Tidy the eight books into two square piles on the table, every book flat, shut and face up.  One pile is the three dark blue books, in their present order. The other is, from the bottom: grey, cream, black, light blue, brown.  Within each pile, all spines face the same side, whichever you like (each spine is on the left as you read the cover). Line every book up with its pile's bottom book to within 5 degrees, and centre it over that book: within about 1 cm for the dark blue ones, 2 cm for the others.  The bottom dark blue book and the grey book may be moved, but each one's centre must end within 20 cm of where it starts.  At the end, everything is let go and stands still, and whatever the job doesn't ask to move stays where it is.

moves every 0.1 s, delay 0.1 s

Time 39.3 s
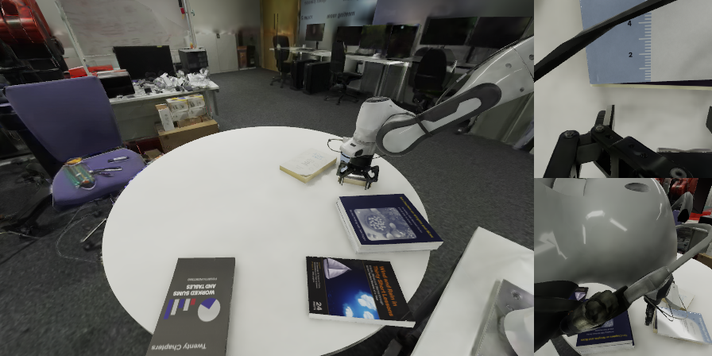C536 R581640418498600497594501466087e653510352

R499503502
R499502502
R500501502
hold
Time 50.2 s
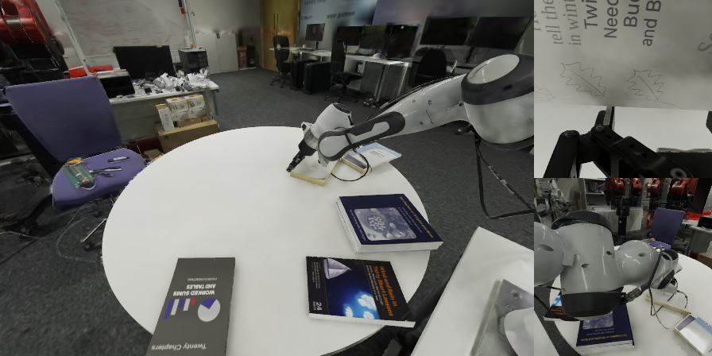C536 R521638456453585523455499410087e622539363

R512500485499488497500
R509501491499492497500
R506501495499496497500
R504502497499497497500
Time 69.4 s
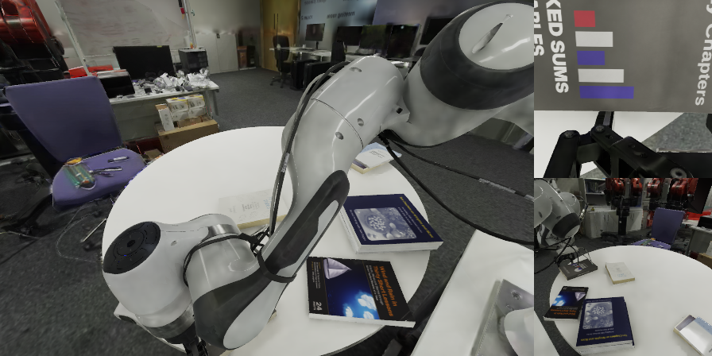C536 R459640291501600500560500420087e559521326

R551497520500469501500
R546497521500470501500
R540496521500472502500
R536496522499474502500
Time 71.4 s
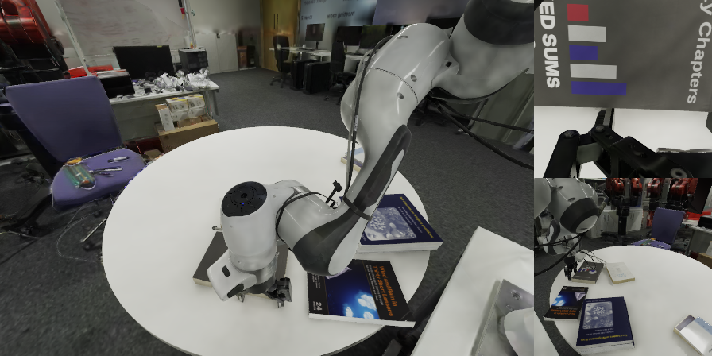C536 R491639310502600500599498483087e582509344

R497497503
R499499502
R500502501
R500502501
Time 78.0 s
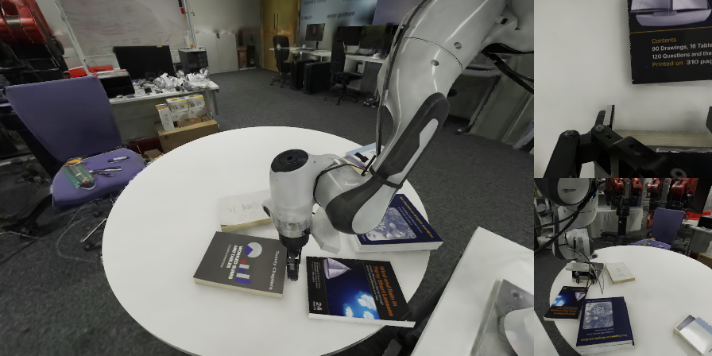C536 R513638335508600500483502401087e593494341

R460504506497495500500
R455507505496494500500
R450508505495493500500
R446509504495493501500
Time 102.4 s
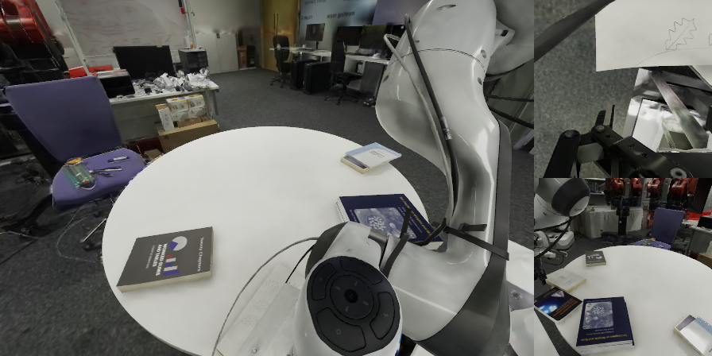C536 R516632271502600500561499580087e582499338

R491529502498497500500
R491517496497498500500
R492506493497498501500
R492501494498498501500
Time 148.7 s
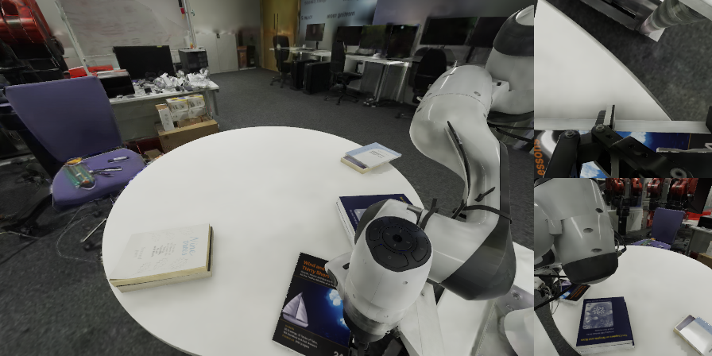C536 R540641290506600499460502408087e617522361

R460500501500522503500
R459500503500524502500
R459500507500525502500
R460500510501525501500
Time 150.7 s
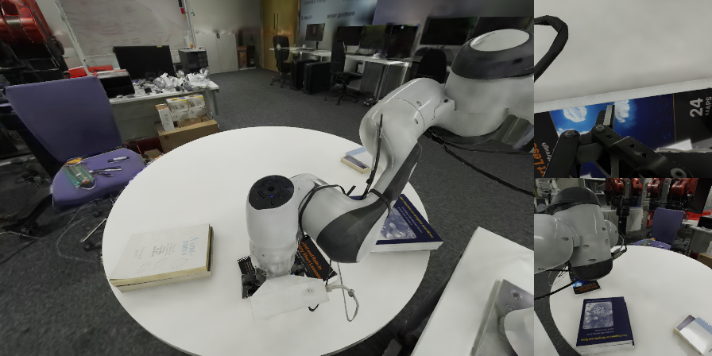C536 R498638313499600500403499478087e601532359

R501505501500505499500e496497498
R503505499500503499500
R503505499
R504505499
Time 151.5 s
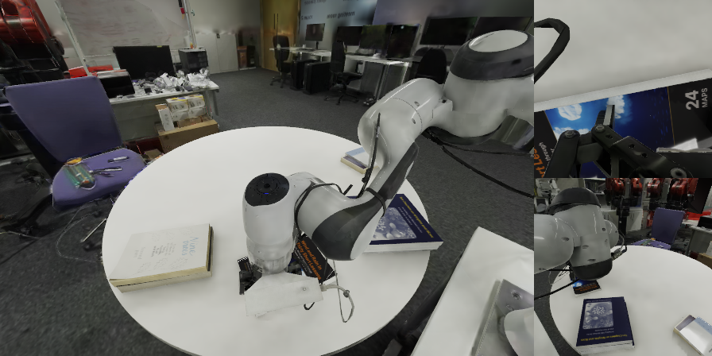C536 R497638314500600500401500483087e600532359

R503505500
R503505500
R503505500
R503505500
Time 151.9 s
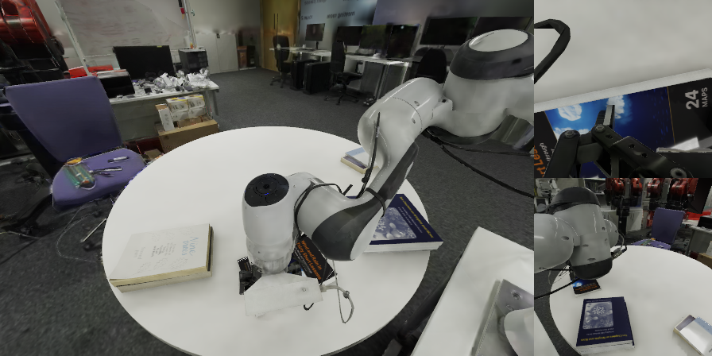C536 R497638314500600500401500483087e600532359

R503505500
R503505500
R503505500
R504498498
R505491496
R505477496
R505463496
R506459524502496501500
R510460553503492501500
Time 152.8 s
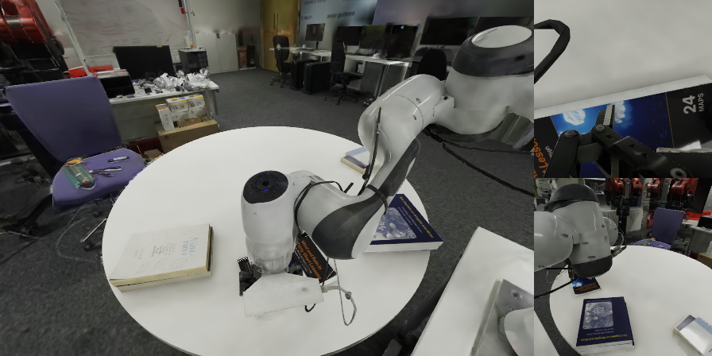C536 R497637312501600498401501484087e600530359

R516470578503489500500
R519479590502487500500
R518486591501486500500
R514491586500485500500
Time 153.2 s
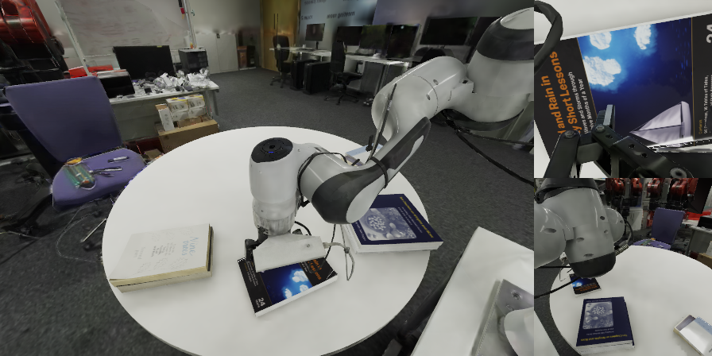C536 R500629333500600500403500477087e609525360

R511497579500485500500
R509504573499486500500
R505505548499489500500
R501503525498492500500
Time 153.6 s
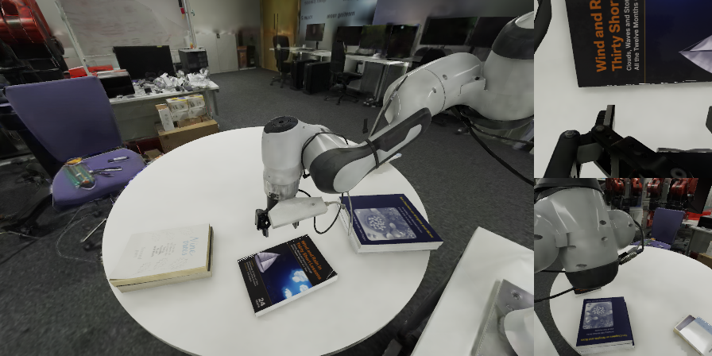C536 R505630358501600502406501467087e618525362

R497511503498494501500
R495519493498496501500
R495528490499496501500
R493533490499497502500
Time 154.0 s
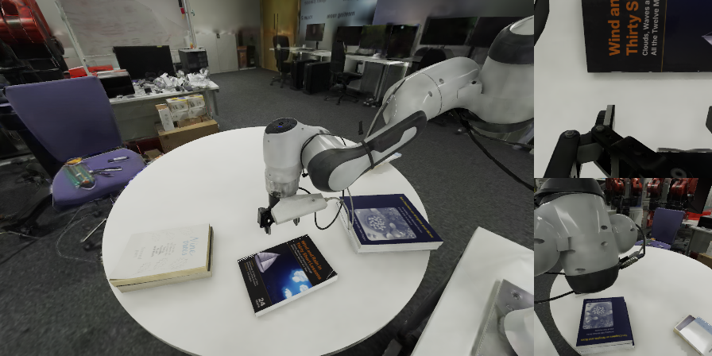C536 R506634360502600500407502464087e618527362

R492524496500497503500
R491513500501498503500
R491504504501499503500
R491499505502499503500
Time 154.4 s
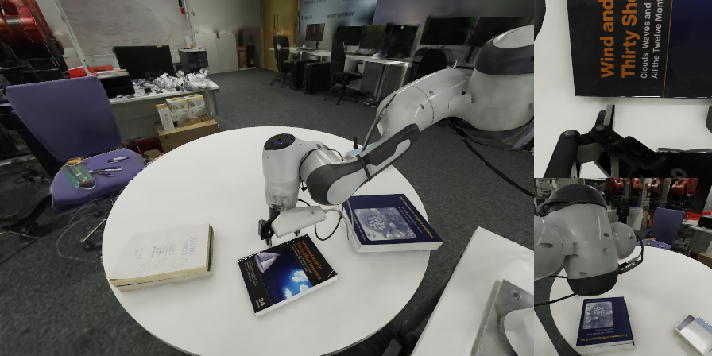C536 R506641357503600499407502462087e615531362

R492498506502499503500
R493498505502499503500
R494498503501499503500
R495498501
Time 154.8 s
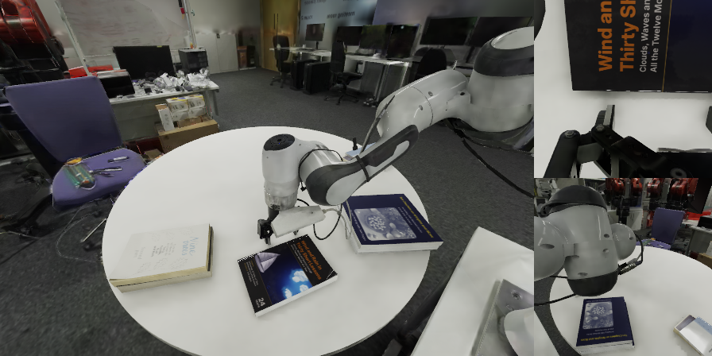C536 R506641358502600500408502462087e615531362

R497498499
R499498499
R501498500
R502499500
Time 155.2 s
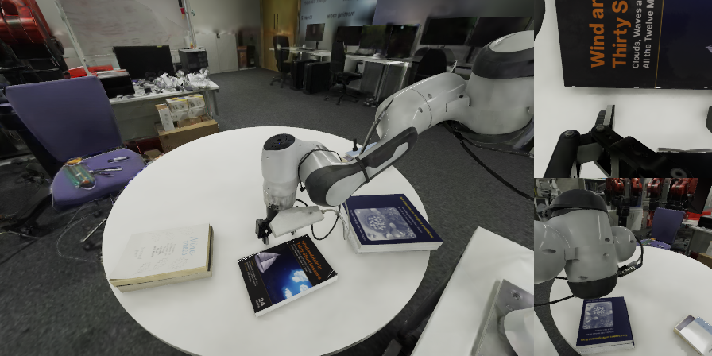C536 R504641358500600500408500461087e615533362

R502499500
R502499499
R502499499
R502499499
R502500499
R502500499
R502500500
R502500500
R502500501
R502500501
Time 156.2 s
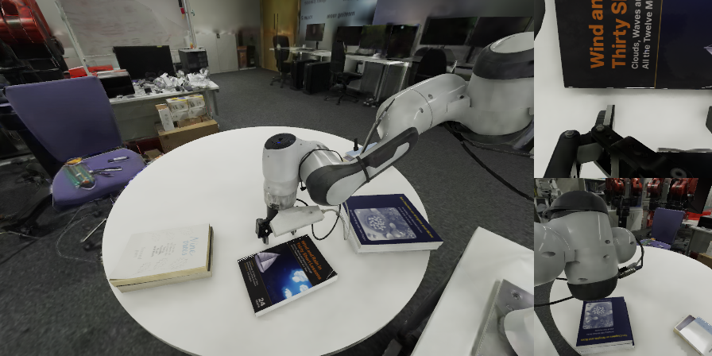C536 R504641358500600500408500461087e616533362

R504500496
R506500491
R509499485500503500500
R511499483501505500500
R514498481501510500500
R517497480501513500500
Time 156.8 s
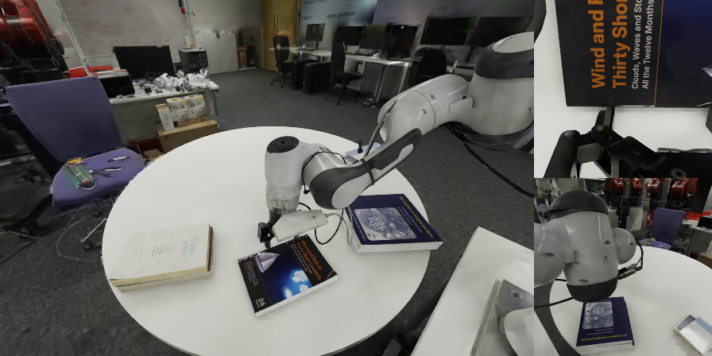C536 R506641354500600499407500463087e618533363

R519497475501516500500
R521497471501517500500
R521497466501518500500
R521496463501519500500
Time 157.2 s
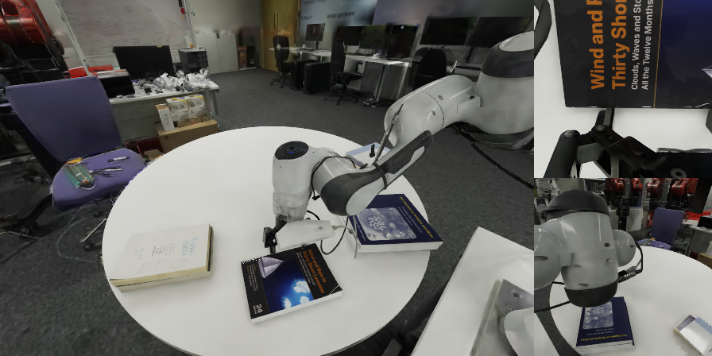C536 R510641347500600499403500476087e621533363

R519497461502518500500
R517497461503518500500
R515498460503517500500
R513499460503516500500
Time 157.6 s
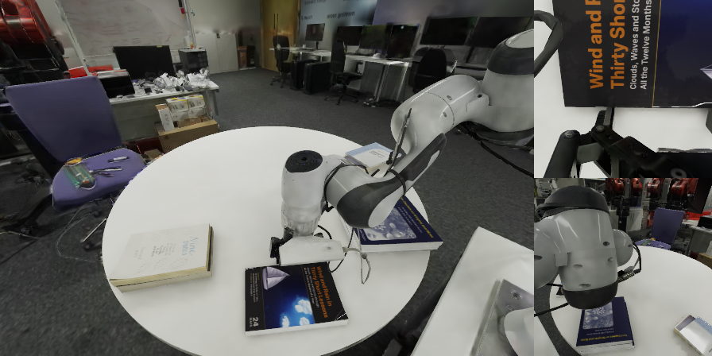C536 R515641336500600500400500493087e623531363

R511499461503514500500
R509500462503512499500
R506501465503510499500
R504501468503508499500
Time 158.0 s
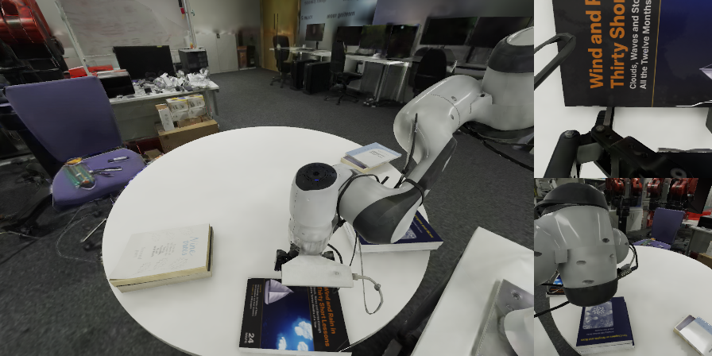C536 R517641326500600501400500505087e622530363

R502501472503507499500
R501501475503506499500
R501501478503505499500
R500501479503504500500
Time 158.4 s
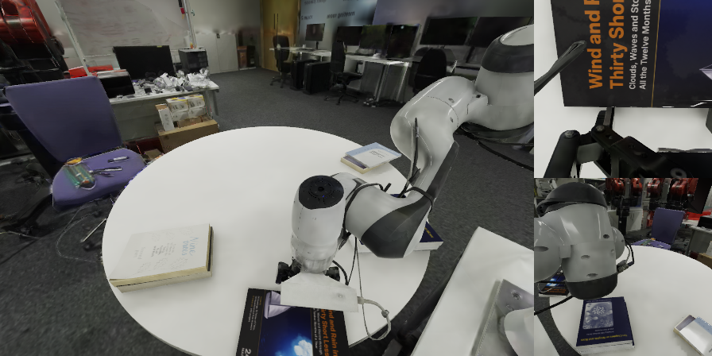C536 R518641316500600502401500512087e618530362

R500500485502503500500
R500499491502503500500
R500499496
R500499498
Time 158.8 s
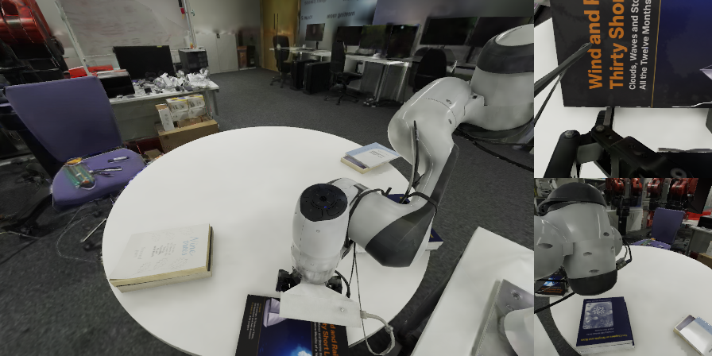C536 R518641312500600503401500513087e616530362

R500499498
R500499498
hold
hold
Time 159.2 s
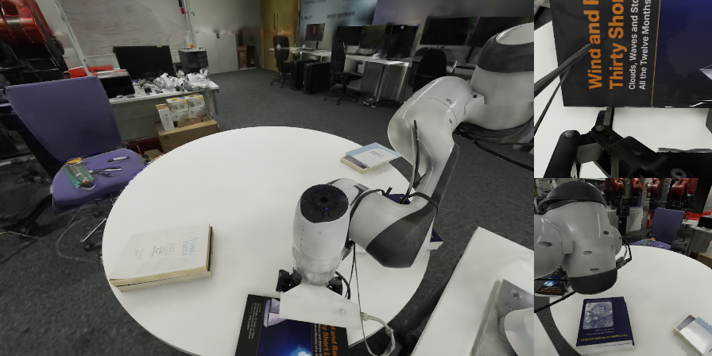C536 R518641312501600504401500515087e615529362

hold
hold
hold
hold
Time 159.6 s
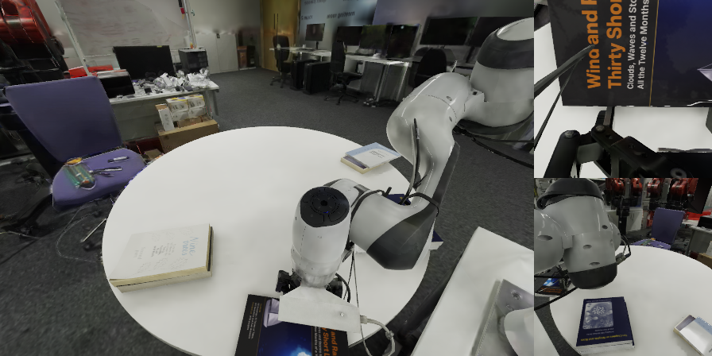C536 R518640312501600506401500515087e614528362

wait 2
R502496508
R503490517
R503470514499495496500
R502451507500489491500
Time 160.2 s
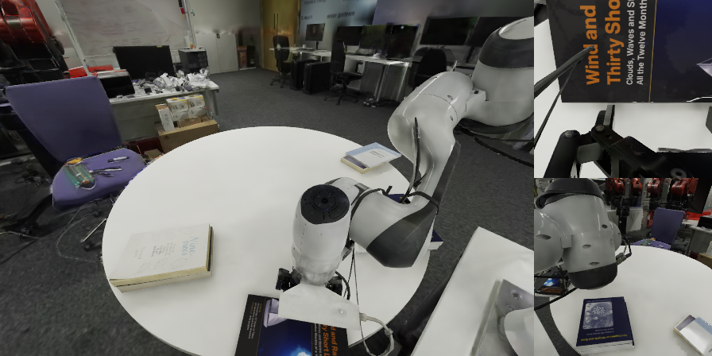C536 R518640313500600506401499516087e614527362

R499449498503480485500
R499457492507473479500
R498469488508469475500
R495477487508467473500
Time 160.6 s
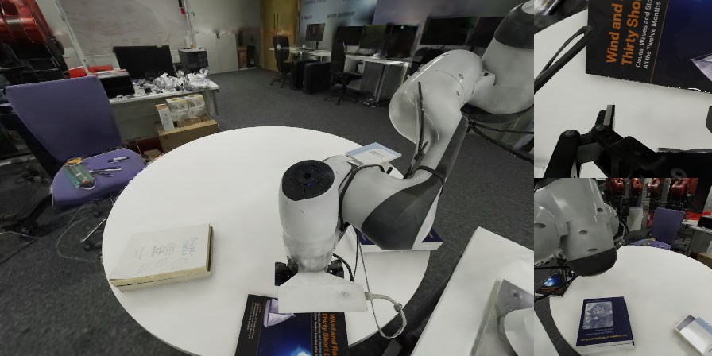C536 R519629312509599505400509503087e613521360

R492479488508466472500
R492479490508466472500
R493479490510467472500
R494481490512468472500
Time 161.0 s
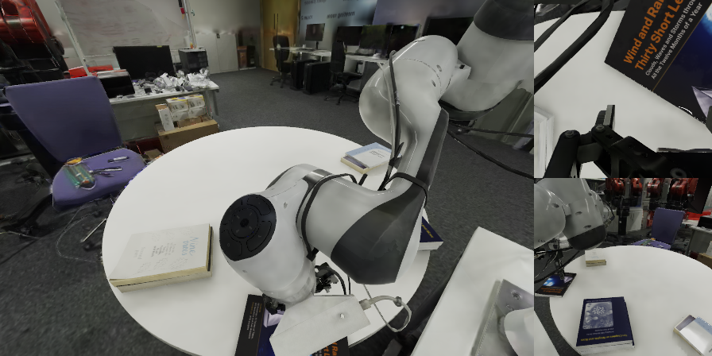C536 R517622305531592522412537470087e589516351

R495483489515468473500
R495484489517468474500
R495484488518468475500
R494484488520468476500
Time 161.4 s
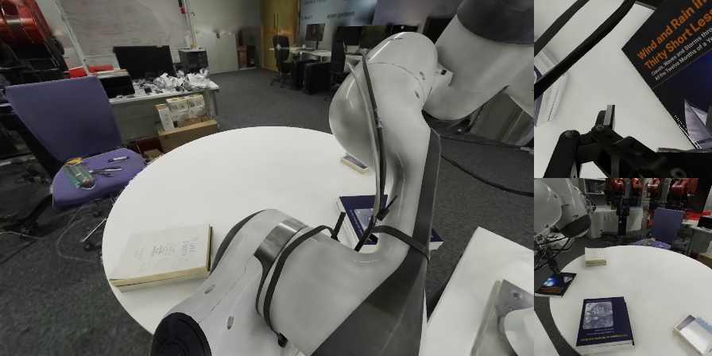C536 R515619298539579547436560452087e570514337

R492484488522468478500
R489485487524468480500
R487486484525467482500
R486487481526467484500
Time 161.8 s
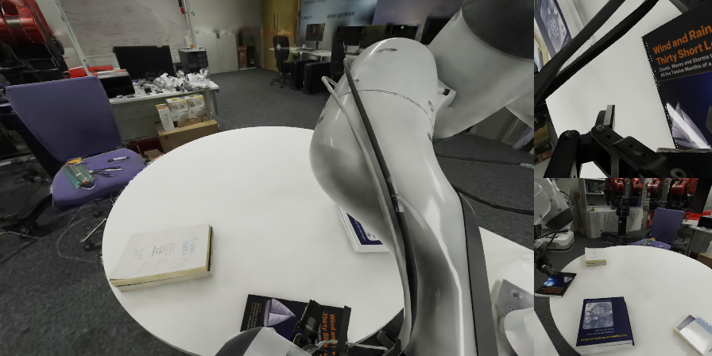C536 R514615290533561572464579450087e557514319

R484490474528468486500
R482492467529468488500
R482505464526473490500
R483517462523477492500
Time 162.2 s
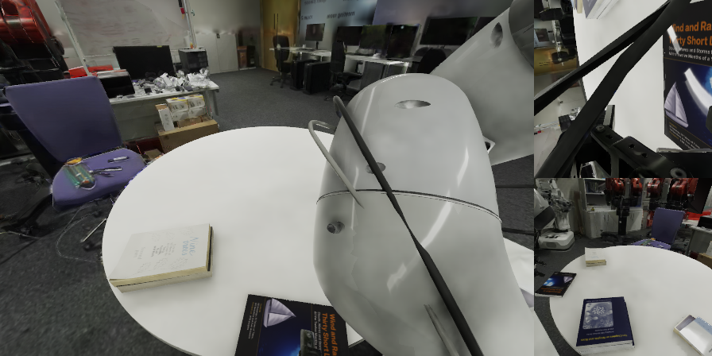C536 R509613280509538592485592463087e548517299

R489530476516487493500
R495540491511494493500
R497541500508499493500
R499542503506501494500
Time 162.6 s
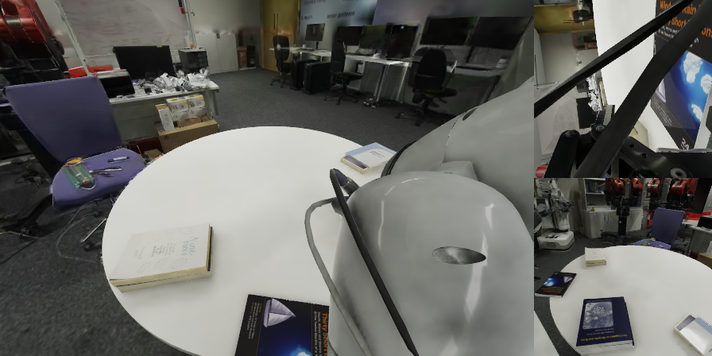C536 R506621271494526596492596474087e544524284

R500532503505501494500
R502523502504501494500
R503514501503500494500
R502509501503500494500
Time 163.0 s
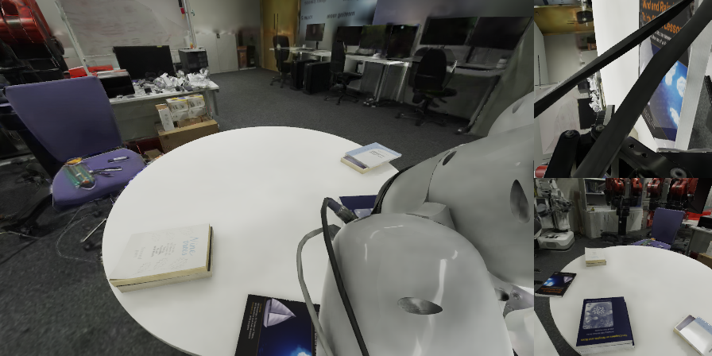C536 R505628272495524597492597475087e543530282

R502507501503499495500
R503507501503499494500
R504507501503500495500
R504505501503500497500
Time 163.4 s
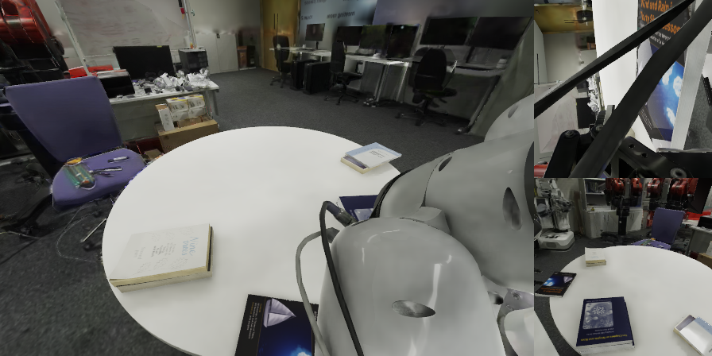C536 R505629272495524597495597476087e543532282

R502502501
hold
R500498500
R499497500
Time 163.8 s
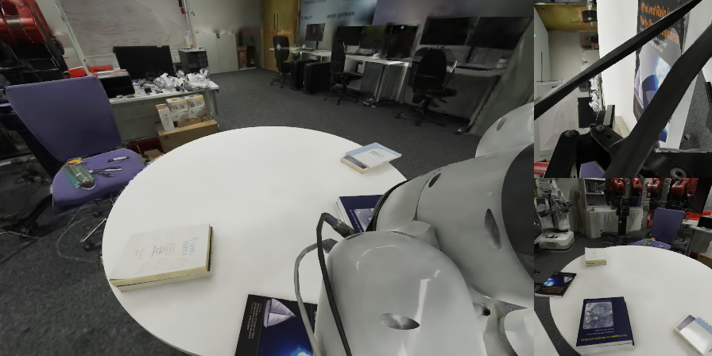C536 R506631272496522598497598478087e543535281

R499497499
R500498499
R500498499
R500498499
R500498500
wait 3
R500501510
R500503520
R499505528
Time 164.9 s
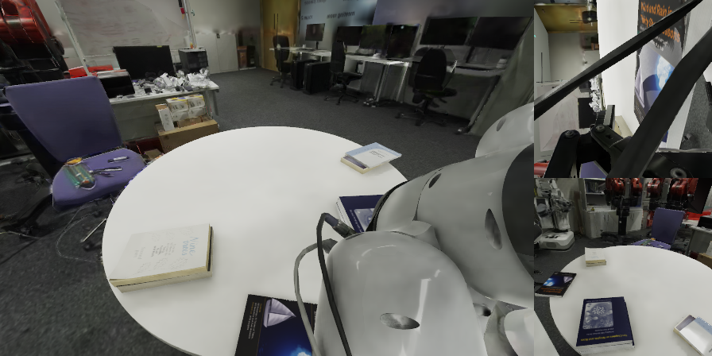C536 R506630272496522598497597478087e543535282

R499506534
R499507532
R499507528
R499504518
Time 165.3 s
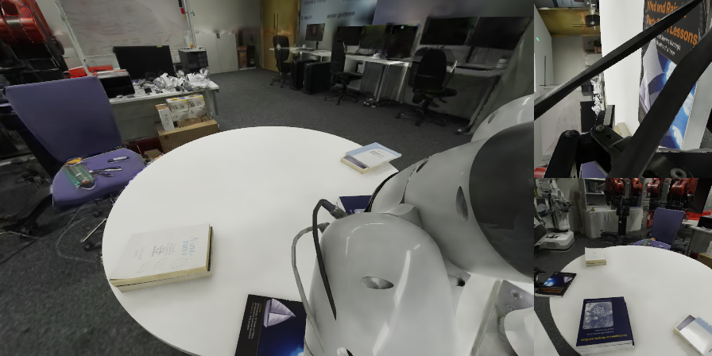C536 R506631280498520598496598480087e543535286

R498502510498497500500
R498499504498497500500
R498498502498497500500
R498499499498497500482
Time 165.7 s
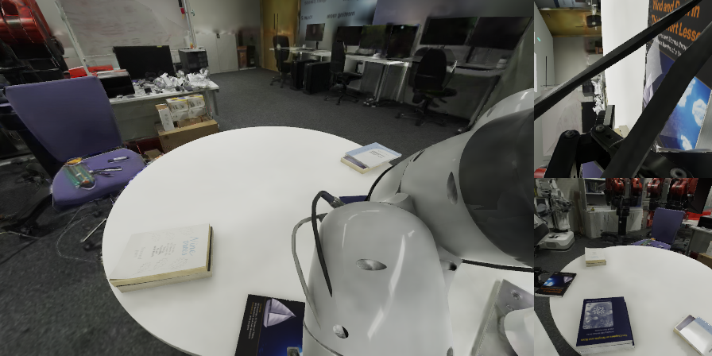C536 R506631283498520598496598480087e543534289

R498500495498498500482
R499499494498498500467
R499497494499499500478
R499496495499499500465
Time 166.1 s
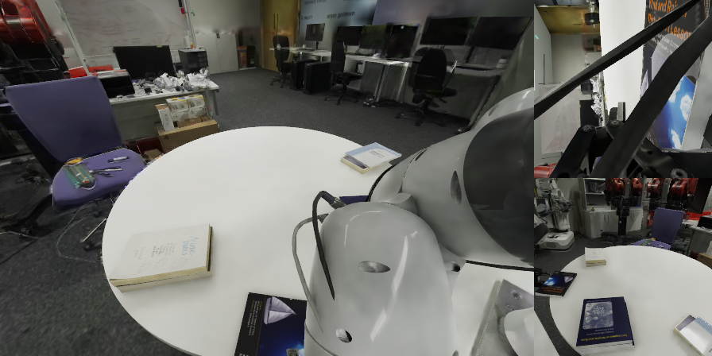C536 R506631282497521598497598479065e543533288

R499496496499499500471
R499496500499500500460
R500496502499500500460
R500490503499500500467
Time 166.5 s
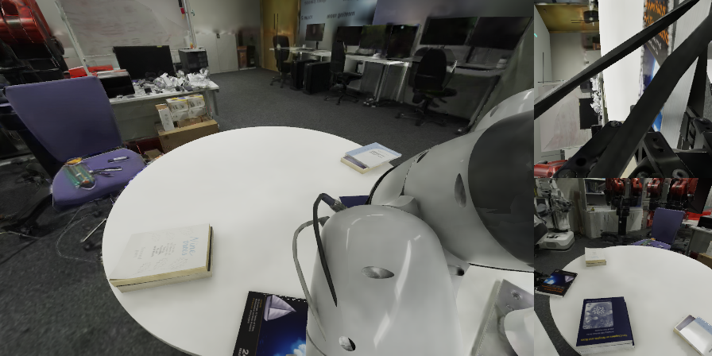C536 R506631281496521598497598479028e543533288

R500484503499500500477
R501467512498500500484
R503450522498500500484
R505436531498501500484
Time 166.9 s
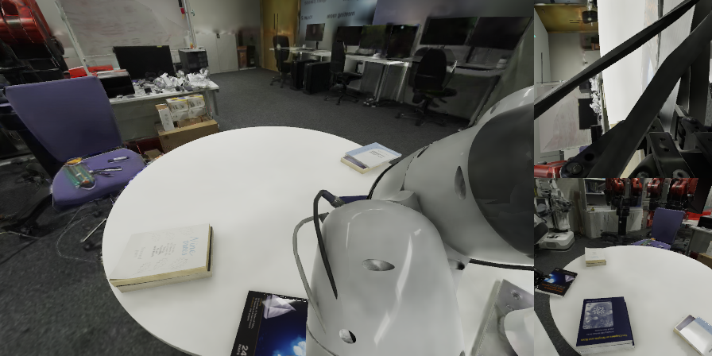C536 R505629281496522597496597478016e544531290

R508428537
R500430541499499499490
R491436542500497499490
R470455540501494499490
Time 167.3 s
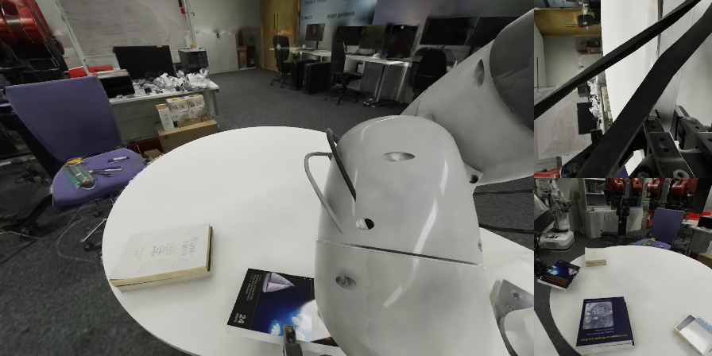C536 R505615288498525597495597475016e547520298

R452471538502492500490
R436483535504490500490
R429490534504490500490
R425493533505490500490
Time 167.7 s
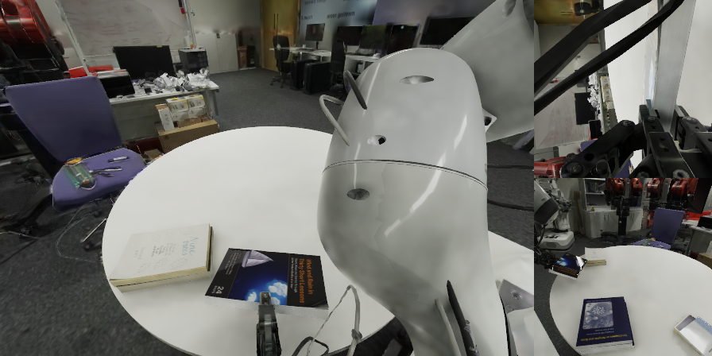C536 R494607299493527596497596473016e551511305

R423493532505491500490
R422492531505491501490
R421494529505492501490
R421496529505492501490
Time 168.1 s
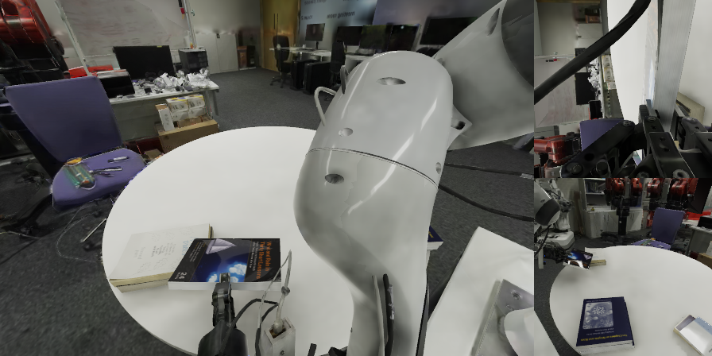C536 R471607310482525595500597475016e551514305

R421497529505492500490
R420499530505492500490
R420499531505492501490
R421500531505493501490
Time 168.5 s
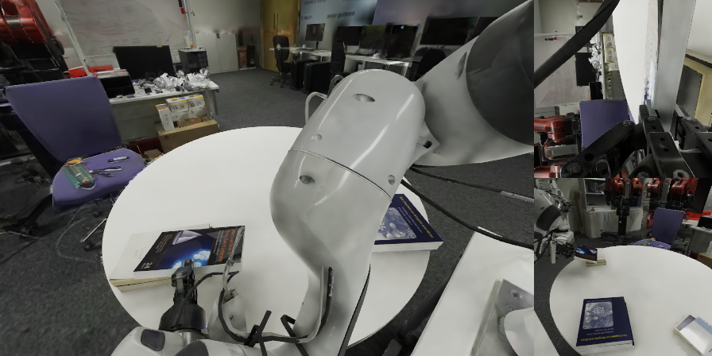C536 R449608319473523594503597477016e549520305

R422502530505493501490
R441511522504496501490
R460521515504498501490
R477517507504499501490
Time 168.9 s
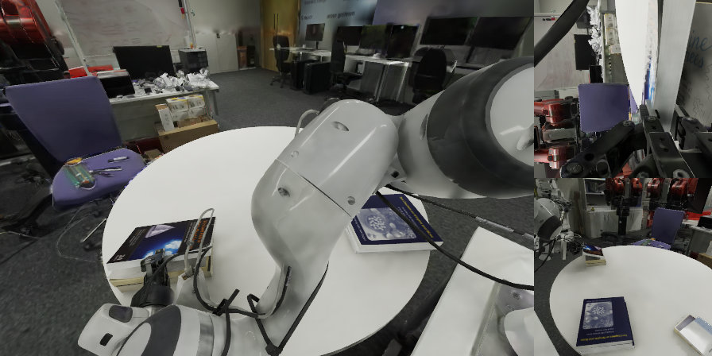C536 R431611327467522592504597478016e546529303

R485510503504499501490
R487499503504499502490
R488492504503499502490
R490491505503499502490
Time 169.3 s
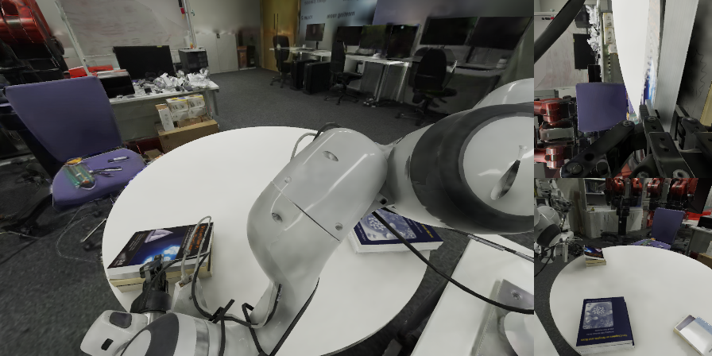C536 R429616327467522592504598479016e545536300

R491491505503499501490
R492493505503499501490
R494496503
R497499501
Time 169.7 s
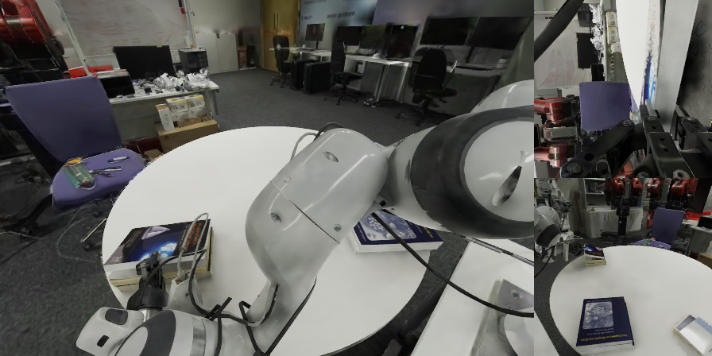C536 R427614328467520592504598481016e545536299

hold
hold
hold
hold
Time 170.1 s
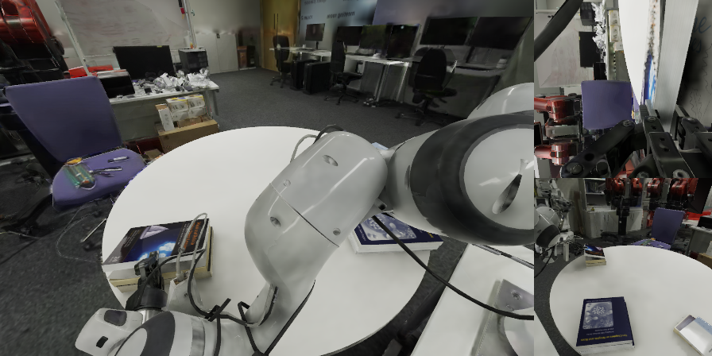C536 R426614328466519592504598481016e544537299

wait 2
R502504503500498501490
R503508505500496501490
R503511504500496501490
R504513503499497501490
R505510501
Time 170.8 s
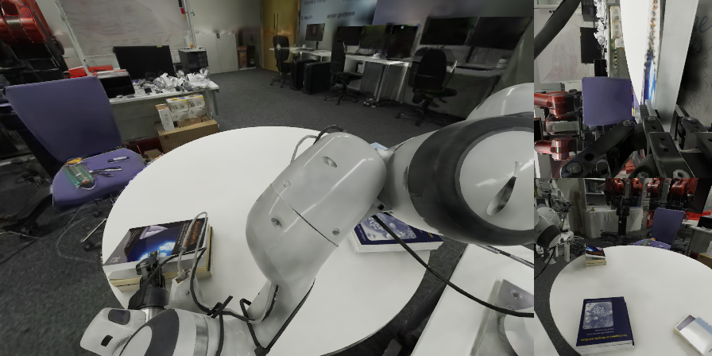C536 R426616329464518592505598483016e545538299

R504507500
R504502499498499502514
R503499500498499502506
R504499499498499502512
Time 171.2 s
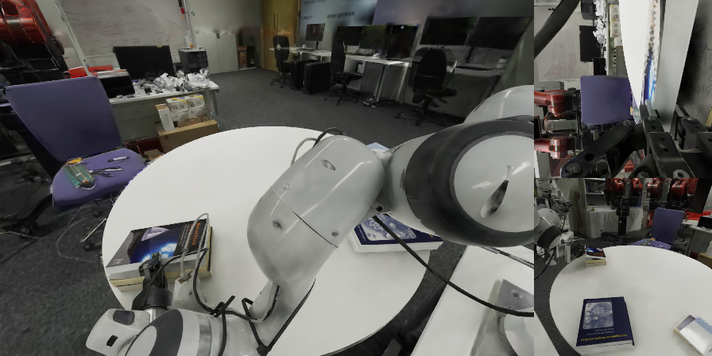C536 R426617329463517591505598483019e545538300

R505500498498500502505
R507502491497500501507
R509502485497500501500
R511502476496500501500
